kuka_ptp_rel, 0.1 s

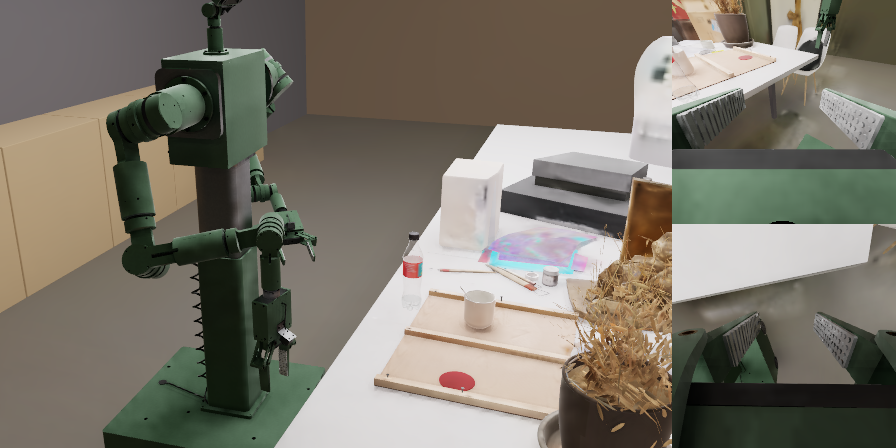R joints 111 -67 70 89 29 -101 -147, 398 -525 82, 0 0 -100, -25 -97 0, 65. L joints -44 -77 140 -108 30 2 -1, 269 43 128, 52 -77 -38, -83 -56 0, 85. Torso joints 270. Base. Camera 897 -1802 959, -25 91 -34, 96 27 0

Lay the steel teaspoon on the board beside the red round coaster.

R: GRIP(64.3)
SET_base({forward 4.8, left 0.7, turn_left 0.19})
